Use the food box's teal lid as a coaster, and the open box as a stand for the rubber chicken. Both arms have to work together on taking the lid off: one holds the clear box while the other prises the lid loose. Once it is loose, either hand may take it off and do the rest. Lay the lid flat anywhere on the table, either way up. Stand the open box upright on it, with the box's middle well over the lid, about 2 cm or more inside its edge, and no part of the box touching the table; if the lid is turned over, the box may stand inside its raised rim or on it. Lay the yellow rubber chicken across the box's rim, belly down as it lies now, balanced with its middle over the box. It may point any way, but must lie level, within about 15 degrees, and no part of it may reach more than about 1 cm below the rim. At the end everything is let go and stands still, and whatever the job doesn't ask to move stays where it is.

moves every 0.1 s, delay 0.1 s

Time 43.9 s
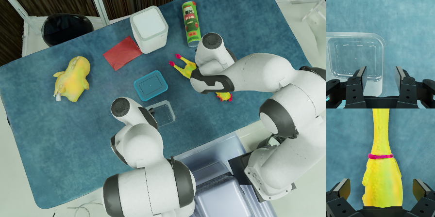C577 R544844373500600500436500423085e589700304 L480843319518598507409519464040e492693247

R498515501 L500509502
R498511501 L500508502
R498510501 L500507502
R498509501 L500506501
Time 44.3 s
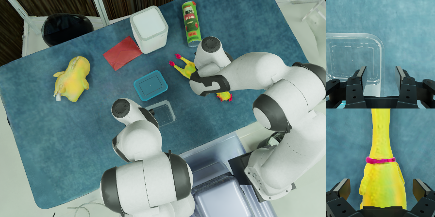C577 R544850373500600500436500423085e586703307 L479846319518598507409519464040e490694251

R498506501 L501504501
R498506501 L501503502
R499507500 L500502502
R499509500 L500503502
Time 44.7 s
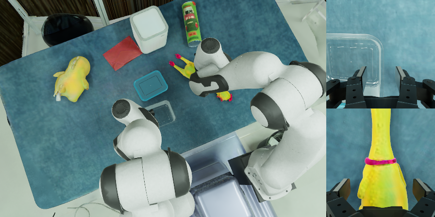C577 R544852373500600500436500423085e585704309 L480848319518598507409519464040e490694252

R499507501 L500502501
R498502501 L500501501500500501460
R498500501 L500501502500500501460
L501501501500500500464
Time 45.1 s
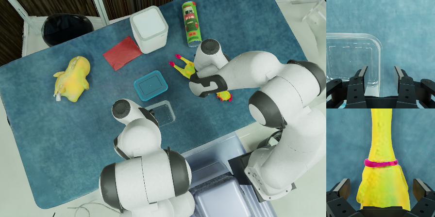C577 R544854374500600501436500423085e584705310 L479848319517598507409519464027e490695253

L501501500499500500473
L500500501500500500482
L499500501500500500491
L499500500500500500493
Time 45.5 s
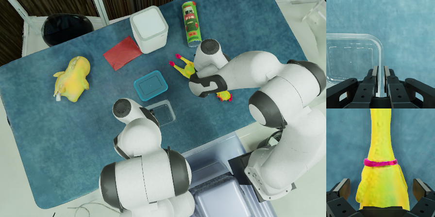C577 R543854373500600500436500423085e584705310 L480848319518598507409519464008e490695253

L500501499500501500493
L500501499500500500493
L500501499
hold
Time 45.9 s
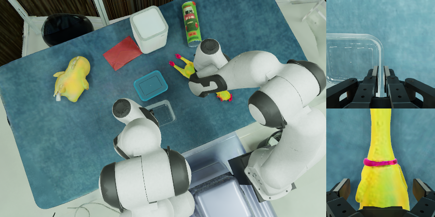C577 R543855373500600500436500423085e584706310 L480848319518598507409519464008e489695253

hold
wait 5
R500500500500500500460 L499485504
R500500500500500500460 L498471507
R500500500500500500460 L498462509
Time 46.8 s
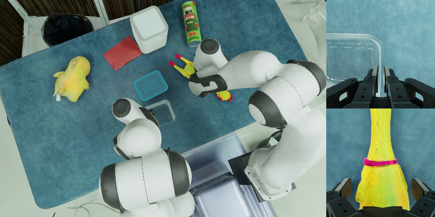C577 R543855373500600500436500423077e584706310 L479846320517598507409519464008e490694252

R500500500500500500460 L496475519500498499493
R500500500500500500461 L493491530499497499493
R500500500500500500470 L491498536499497499493
R501501500500500500475 L490496536
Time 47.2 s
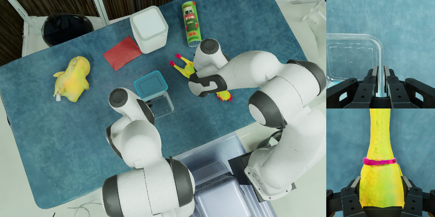C577 R543854373500600500436500423050e584706310 L477838328518598508410519462008e491693247

R501500500500500500475 L491494534500498500493
R501500500500500500475 L492497534500497500493
L491499535
L491498533500498500493
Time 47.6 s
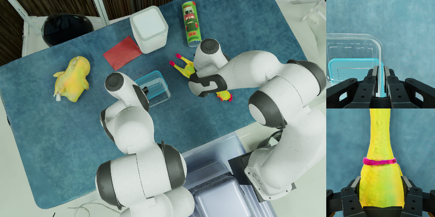C577 R543854374500600500436500423050e584706310 L474838342518598509411520459008e487696256

L492497531500497500493
L495497521
L497505512499499500493
L498509507499498500493
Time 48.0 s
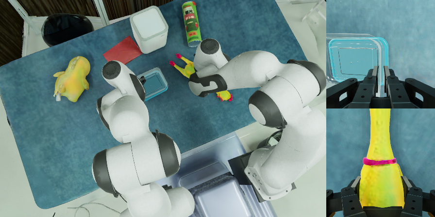C577 R543855374500600500436500423050e584706310 L471838352518598509412520456008e483700263

L498511508
L498507508
L498503506500499501493
L498501504
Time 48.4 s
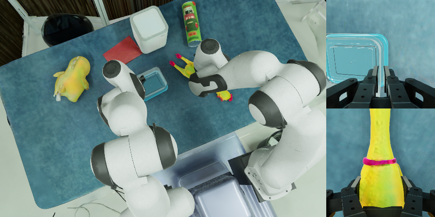C577 R543855374500600500436500423050e584706310 L470843354517598509413520454008e482703268

L499503503
L499504503
L499505503
L499503502
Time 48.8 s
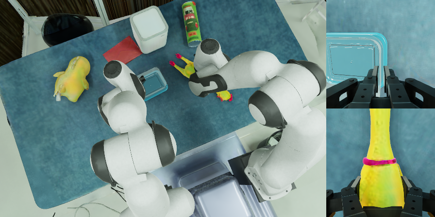C577 R543855373500600500436500423050e584706310 L470846355517598509413519454008e481703269

hold
hold
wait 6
R499486500 L500499502500499500523
R499471500 L500499502500499500523
